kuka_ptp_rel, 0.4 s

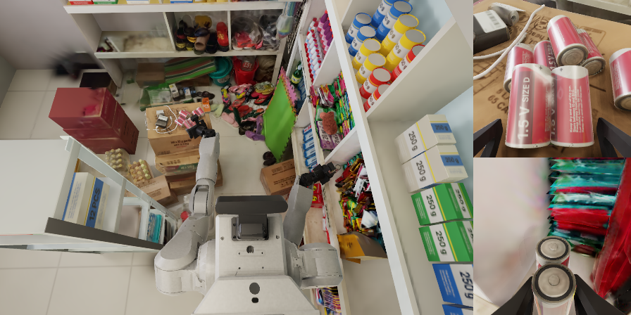R joints 8 6 -19 103 -11 -16 -49, 469 -515 93, 38 -87 -32, -92 -40 0, 33. L joints 33 -4 0 -43 12 12 -47, 810 290 19, 60 63 -49, 66 -74 -14, 82. Camera 16 44 1358, 39 -2 -92, -3 -100 1

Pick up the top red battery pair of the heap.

R: PTP_REL {A1 0.21, A2 0.01, A3 -0.06, A4 -1.42, A5 0.01, A6 1.59, A7 0.41}
R: GRIP(18.7)
L: PTP_REL {A1 0.48, A2 0.17, A3 0.07, A4 0.99, A5 0.02, A6 -0.52, A7 0.25}
L: GRIP(83.6)
